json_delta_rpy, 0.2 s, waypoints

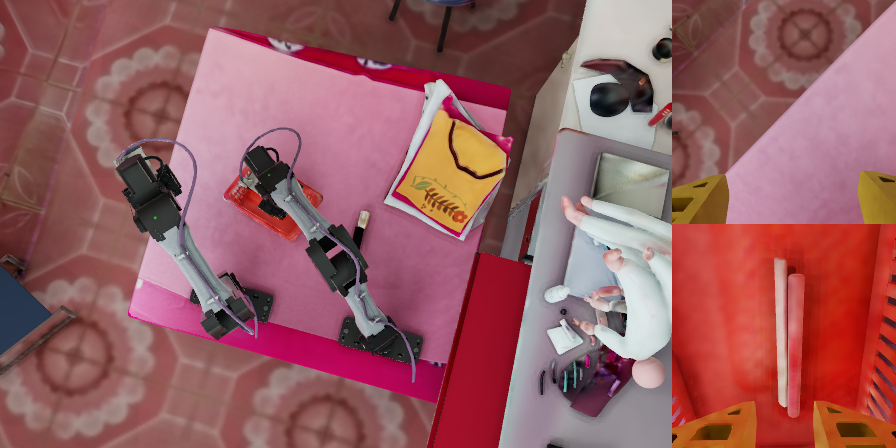R 254 130 44, -3 0 -100, 95 -31 -3, 21. L 179 390 286, 36 40 -85, 75 -66 0, 54. Camera -100 -104 1957, 18 5 -98, 27 -96 0

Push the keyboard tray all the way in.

{"right": {"position": {"x": 1.2, "y": -9.7, "z": 72.2}, "rotation": {"roll": -1.7, "pitch": 1.0, "yaw": -0.5}}, "left": {"position": {"x": 0.8, "y": -0.3, "z": -0.1}, "rotation": {"roll": -0.2, "pitch": 0.1, "yaw": -0.3}}}
